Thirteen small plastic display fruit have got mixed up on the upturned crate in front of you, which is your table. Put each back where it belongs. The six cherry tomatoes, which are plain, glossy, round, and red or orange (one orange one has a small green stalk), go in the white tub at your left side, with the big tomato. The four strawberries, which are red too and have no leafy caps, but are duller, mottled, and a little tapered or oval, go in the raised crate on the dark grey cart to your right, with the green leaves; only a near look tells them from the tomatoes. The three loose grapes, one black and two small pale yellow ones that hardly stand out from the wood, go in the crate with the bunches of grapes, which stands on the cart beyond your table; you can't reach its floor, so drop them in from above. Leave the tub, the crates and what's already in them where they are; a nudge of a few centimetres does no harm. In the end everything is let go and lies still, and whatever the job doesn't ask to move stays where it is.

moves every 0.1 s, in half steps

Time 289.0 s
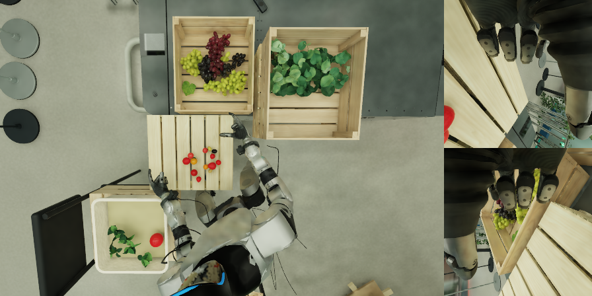C596 R502690251405515527531543585082e547641192 L427689201493494600427568499086e466646137

R502498497504492493500 L507490504495510511500
R504496493508484488500 L512480510490522522500
R505494492513478484500 L520476513488530530500
R504492491513478484500 L525478513488532533500
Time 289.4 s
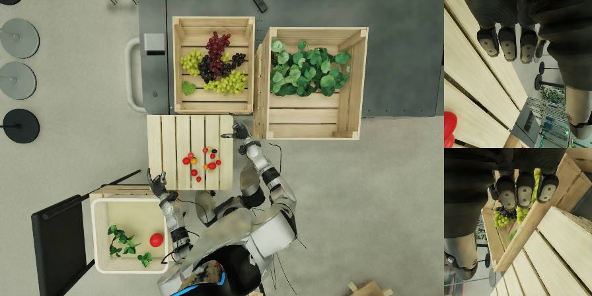C596 R503689250404519521527539588082e549640193 L429687202503498600420560504086e465645135

R504492491514478483500 L524482511488530533500
R504492491514476483500 L523484508488532533500
R504494491514476483500 L525488506490532534471
R504494491513476484500 L525492502489532531471
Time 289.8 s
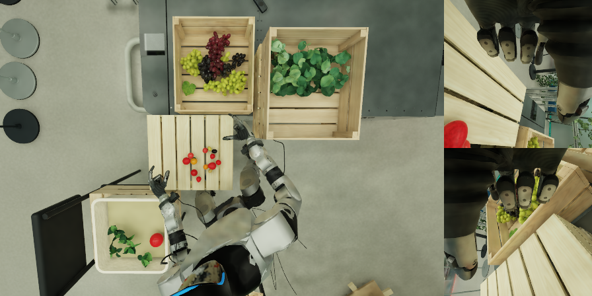C596 R504688248405529508517529594082e552638194 L434684204524509597412543518063e462644132

R504492491513476484500 L526494500491532532489
R505492492513476484500 L524494499491532532500
R505492492514478483500 L526498500493532533500
R505492492514478483500 L525500497493532533500
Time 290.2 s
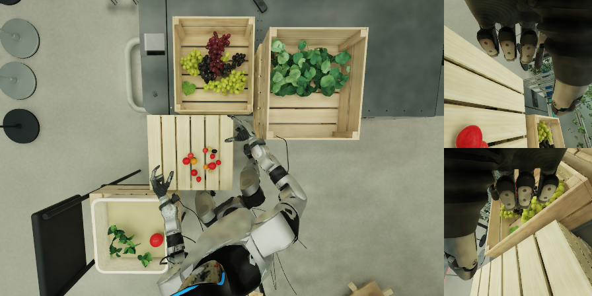C596 R505687247408538498506520598082e555636195 L438684204539520590410527534058e459642130

R505492492514478483500 L527502496491532532500
R509494494514478483500 L523506494490532534500
R510496492512478482500 L525506495493532533500
R508496491512478482500 L525506495493534533500
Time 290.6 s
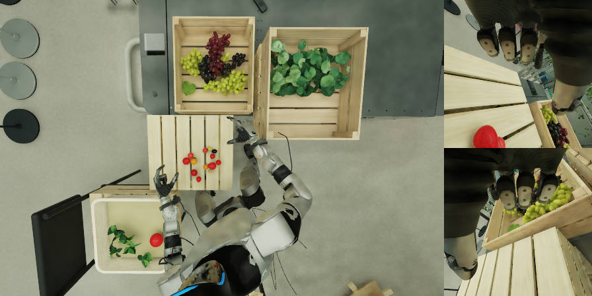C596 R506687245413548489495513599082e558634197 L443685203551533579414512550058e456641130

R508494491513478484500 L524510492491532532500
R510496492514478483500 L523510491491532532500
R510494492514476483500 L522510492493532533500
R507494493514476483500 L522510492494534534500
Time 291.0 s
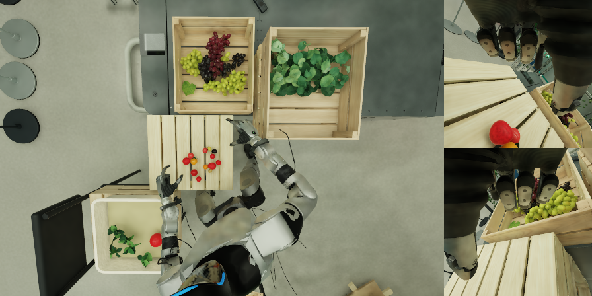C596 R508686244420557482484508598082e560631198 L447687202557546568423502564058e454640129

R507494493513478484500 L523510494494534532500
R507494493513478484500 L522512492494532532500
R510494492514478483500 L518514490493532533500
R510496492514476483500 L518512490493532533500
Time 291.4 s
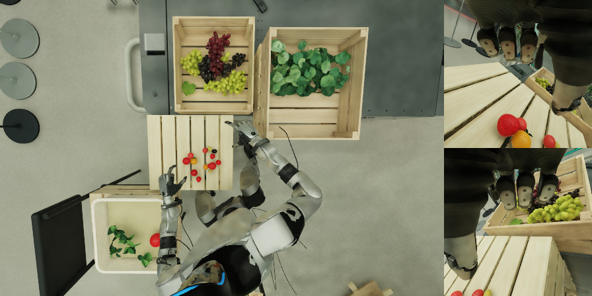C596 R509685242430567476469502595082e562628200 L452689201560561552441490580058e451639130

R512496493514478483500 L517514492493532533500
R510496495514478483500 L517512492493532533500
R510494495514478483500 L517514492493532533500
R510496495514478483500 L515514491493532533500
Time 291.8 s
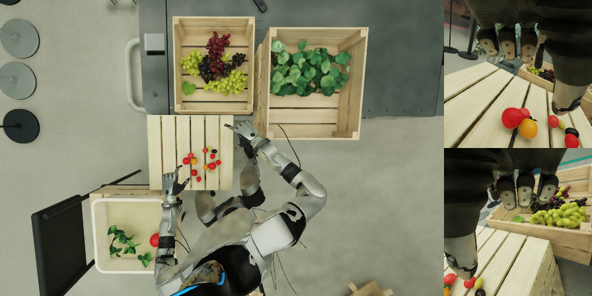C596 R510685240439574472458499591082e563626201 L456691199557572539458485589058e449638130

R512496496514478483500 L514514493493532533500
R512496496514478483500 L513514491493532533500
R513496494515478481500 L514512493494532534500
R513496494515478481500 L513512491494532534500
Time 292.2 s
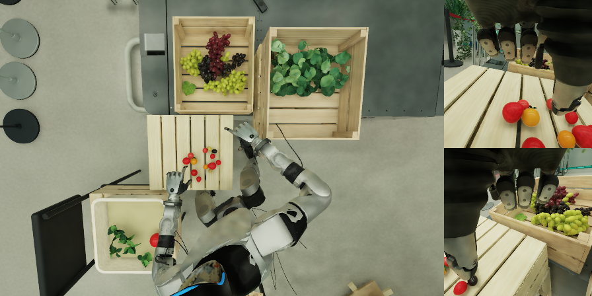C596 R512684238453583470444498583082e565623203 L460694198547585524482482597058e447638132

R512496496514478483500 L513514491494532534500
R512496496514478483500 L513514491493532533500
R512496496514478483500 L511514490493532533500
R512496496515478481500 L511514490494532534500
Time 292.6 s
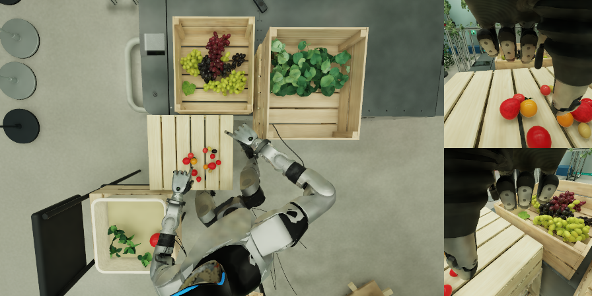C596 R514684237466589471433498574082e566621204 L463696196534593512505485599058e446638133

R514496497515480481500 L511514490494532534500
R514496497514478483500 L511514490494532534500
R513496499514480483500 L511512490496530533500
R511496498511482486500 L508512491496526528500
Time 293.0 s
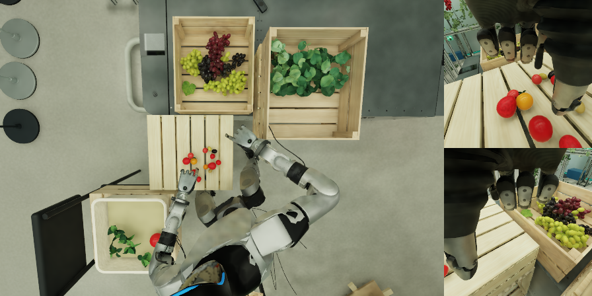C596 R516683236477594473424501565082e567618205 L466699194519598505525491596058e445638135

R507496500510486488500 L506510494496522524500
R511498502509488489500 L506508494497518519500
R511498502509488489500 L506508494498518518500
R511496502511488490500 L506508494498518518500
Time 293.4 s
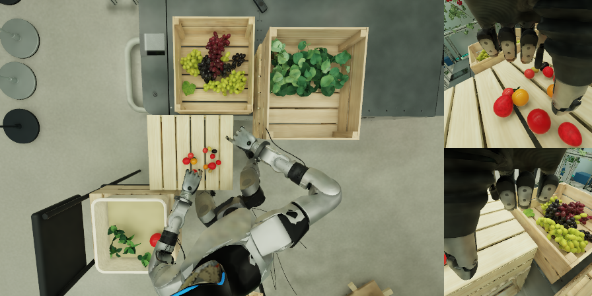C596 R517683234486596476419503558082e567617206 L468701193506600500539497592058e445638136

R508496503508488491500 L505506496498516518500
R507496504506494494500 L504504498500508512500
R504498505 L502500501501504506500
R501498506 L497498505
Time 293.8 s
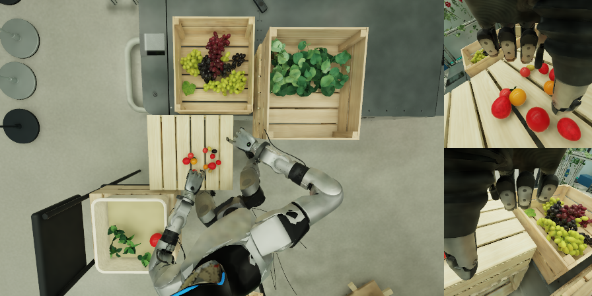C596 R518683234490597478416504555082e567616206 L469702192501600499544500590058e445639136

R503498507 L496498502
R503498507 L496498502
R503498507 L496498502
R501498506 L496498502
R502498504
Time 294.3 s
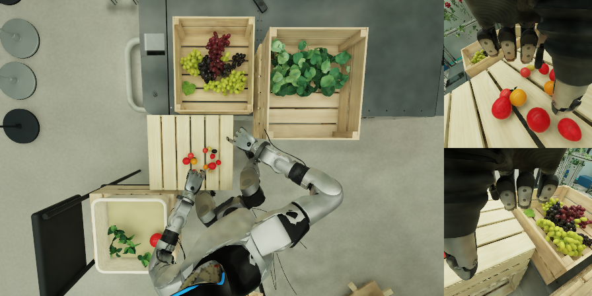C596 R518683235490597479417503555082e567616206 L469701192500600499544500590058e445639137

hold
hold
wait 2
L477520502
L457540503
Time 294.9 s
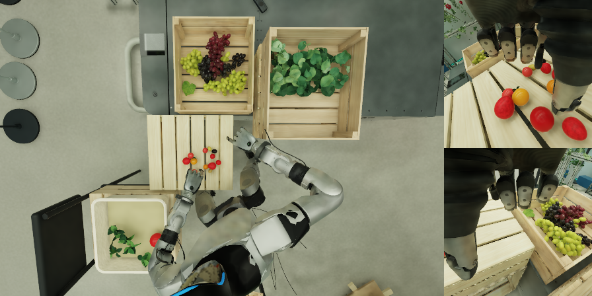C596 R518683235490597479417504555082e567616206 L466703193499600501545500589058e445639138

L455558500
L464564496
L480562494
L488558490
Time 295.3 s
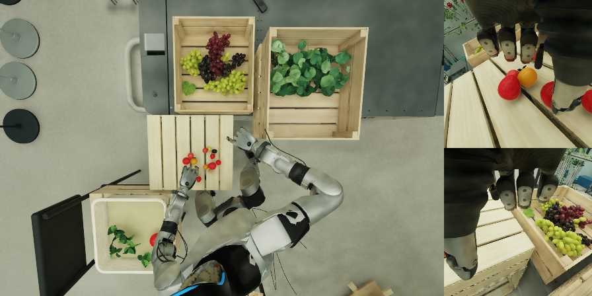C596 R518683235490597479417504555082e568616206 L461711194500600501544499590058e447642143

L499546487
L498536489
L499524490
L501518491
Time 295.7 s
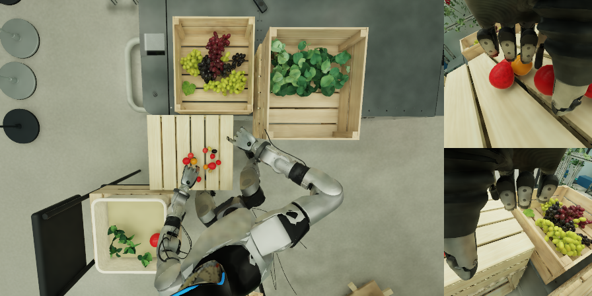C596 R518683235490597479417504555082e568616206 L461718194500600500544500590058e450644147

L502510494497500501483
L502506497498500499483
L502504497498500499494
L502504497
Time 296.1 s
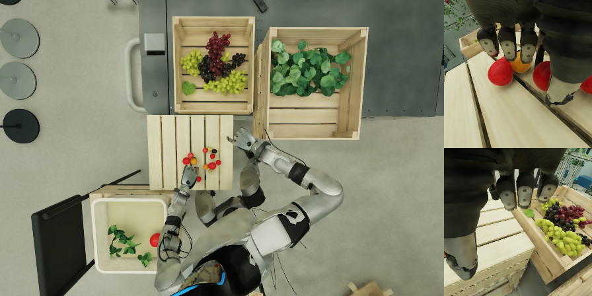C596 R518683235490597479417504555082e568616206 L461719193500600500544500590041e451644148

L504502498
L504502498
L504502498500502500460
L502502497500502500460
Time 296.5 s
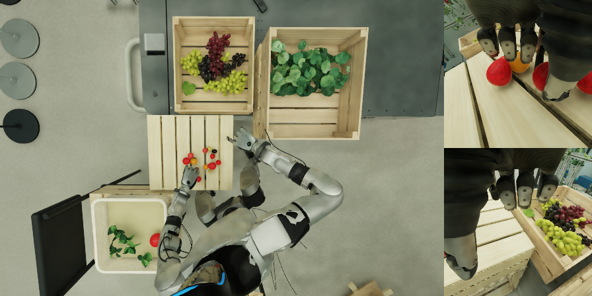C596 R518683235490597479417504555082e568616206 L461719193500600500544500590032e451644148

L501500498500500500471
L500500500500500500471
L500500500500500500471
L500484500
L500466500
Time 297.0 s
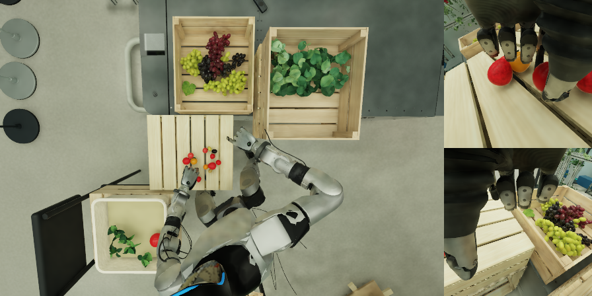C596 R518683235490597479417504555082e568616206 L461718192499600499544501590032e450643147

L503436502
L509416508
L510436514
L511466516505500496490
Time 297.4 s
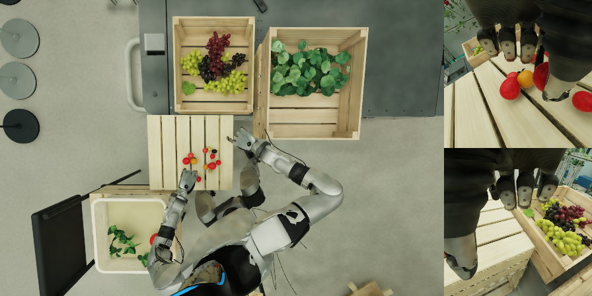C596 R518683235490597479417504555082e568616206 L461708192499600499545501589032e444639140

L503490509
L500494504
L498494503
L495496504
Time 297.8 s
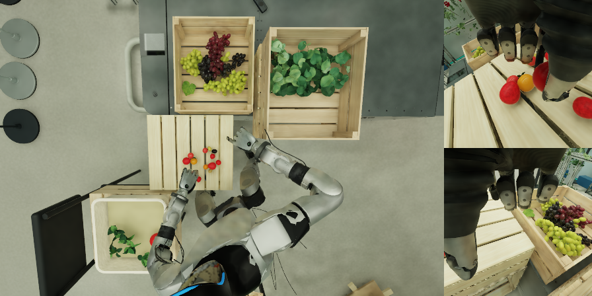C596 R518683235490597479417504555082e568616206 L462707193500600500545500589032e444639140

L496498502
hold
hold
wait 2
L480482490
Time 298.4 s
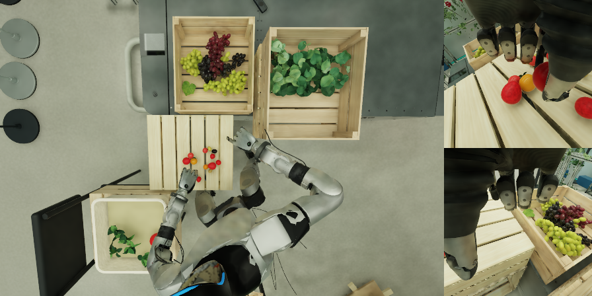C596 R518683235490597479417504555082e568616206 L461707193500600500544500590032e444639140

L461464480503498499490
L451448476
L457442482505496496490
L457440482
